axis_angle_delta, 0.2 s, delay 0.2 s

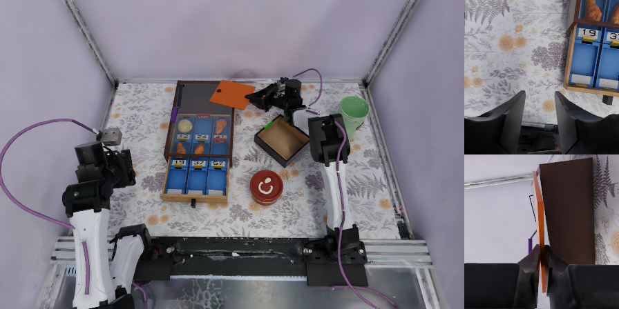R 585 -42 98, 56 80 -20, -14 -14 -98, 6. L 184 335 220, 71 6 -71, 10 -100 1, 38. Camera -174 -3 966, 49 3 -87, 1 -100 -2

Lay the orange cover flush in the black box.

right position: -4.0 -3.4 5.0; rotation: -0.59 -0.53 -0.61 6.2; gripper: 0.0
left position: 0.0 0.0 0.0; rotation: -0.40 0.00 -0.92 0.1; gripper: 3.8
